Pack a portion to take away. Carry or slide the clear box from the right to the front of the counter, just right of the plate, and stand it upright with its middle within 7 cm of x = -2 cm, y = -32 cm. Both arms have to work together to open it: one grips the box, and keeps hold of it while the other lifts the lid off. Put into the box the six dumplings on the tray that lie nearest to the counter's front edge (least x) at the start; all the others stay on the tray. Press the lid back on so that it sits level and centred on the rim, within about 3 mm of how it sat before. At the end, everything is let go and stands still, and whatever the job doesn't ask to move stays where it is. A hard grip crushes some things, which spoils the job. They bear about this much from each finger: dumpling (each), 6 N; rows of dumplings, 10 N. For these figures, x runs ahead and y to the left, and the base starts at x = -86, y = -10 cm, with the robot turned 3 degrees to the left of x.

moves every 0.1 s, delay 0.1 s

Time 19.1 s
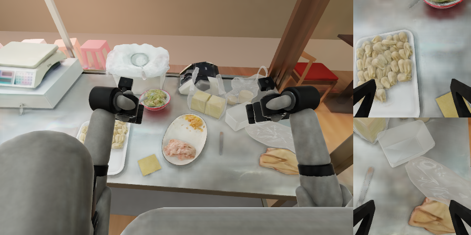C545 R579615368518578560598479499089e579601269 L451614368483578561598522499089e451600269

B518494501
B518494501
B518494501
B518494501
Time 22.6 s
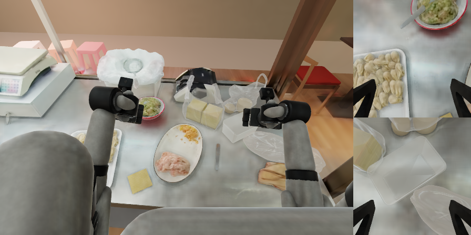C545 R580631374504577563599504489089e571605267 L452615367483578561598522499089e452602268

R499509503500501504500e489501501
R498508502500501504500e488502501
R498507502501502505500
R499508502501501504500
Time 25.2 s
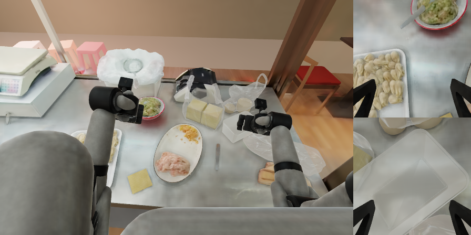C545 R582653386499576565598514485089e568602275 L452615367483578561598522499089e452602268

R501507495
R499506497498493498500
R497506499498486498500
R499505500498483498500 L510509497505501496500
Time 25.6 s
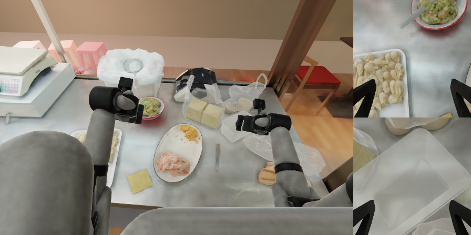C545 R580653387494575566599515492089e570602275 L452615367483578561598522499089e452602267

R503505500498483497500 L520520494510502492500
R505505499498489497500 L518522491506502494500e515516471
R504505499498490497500 L519522491506502494500e519515471
R501506499499486498500 L526518494511502490500
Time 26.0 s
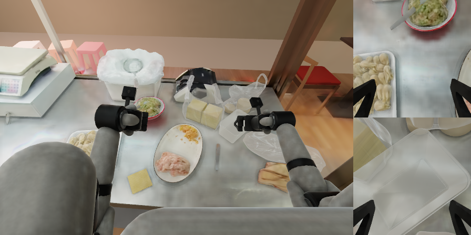C545 R578653389481575563598515512089e578598276 L457622366489572569599515500089e455606259

R501506498498490498500 L522515495508503492500
R502506497498490497500 L520520492505503494500
R498505498498486497500 L528514497510504493500e519507474
R501506497498489497500 L523512496507504494500e520507479
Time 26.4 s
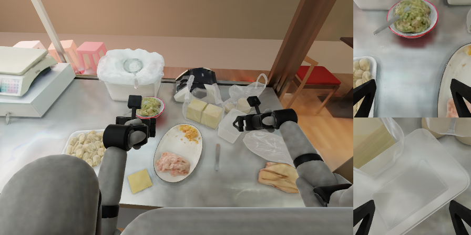C545 R576653390470575560595514529089e583594278 L466627365499561579600505497089e459610249

R503506492498492497500 L525515494501507496500
R500506487499490498500 L531509500501511498500
R500506488498493498500 L525505502501509499500
R502508485498495497500 L522506502501509501500
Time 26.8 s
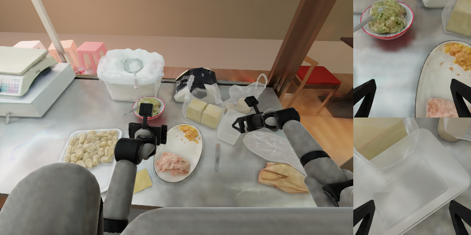C545 R575653388463575555590513542089e587592278 L478632364511559580599499487089e462611244

R500506483498495498500 L531503504502511500500
R501508484498496498500 L525503502501509500500
R503507490 L523502503501509500500
R502507493 L530501505502511500500
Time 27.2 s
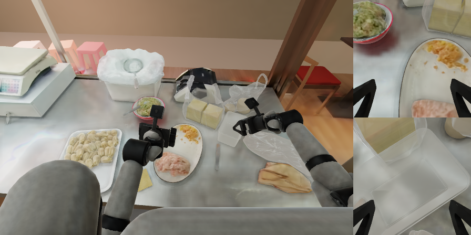C545 R574653385461575553588512547089e590592276 L488634365522557579596500474089e460610246

R501507494 L525500503501509500500
R500502497 L523500504501508501500
R498498500 L531502505501511501500
R499498500 L526501503501509499500
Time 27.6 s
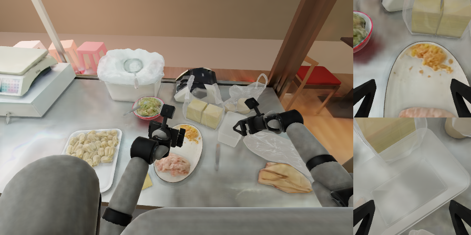C545 R574653385461576553588512547089e590592276 L501636366533557575592499460089e458609250

R499492501 L522500504502508500500
R500486500 L531503504502511500500
R500488500 L526502502501509500500
R500488505501497498461 L522501503501509500500
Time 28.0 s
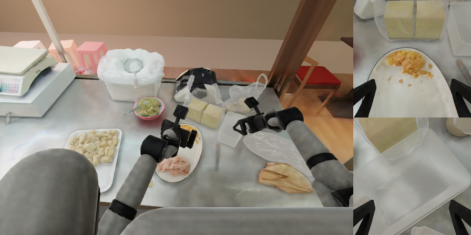C545 R574650385462576552588512547089e590591276 L511637367542555572586500450089e458608255

R500491507501495497461 L530503503501512500500
R500492507501496497475 L525504501501509500500
R503497511502495495495 L524503502502507500500
R502503514503492494500 L531505501502508499500
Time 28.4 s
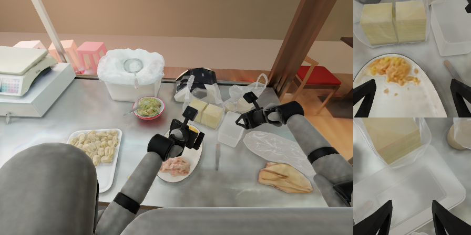C545 R573647388460576551585509552048e591588279 L520639368550555567580501440089e458607259

R501502510502494495500 L526504499501507499500
R499500512502494496500 L522504500501501499500
R498503515503492494500 L528507500501497499500
R499508511502494496500 L536510497501495499500
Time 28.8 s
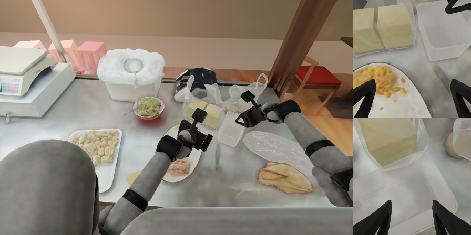C545 R573649392460577550580503559048e590585283 L529642368554554565577501436089e462607261

R498510505501498498500 L535511496501495499500
R501511500 L530512496501496499500
R502508498 L525510496501496499500
R504506497 L519508497501496499500
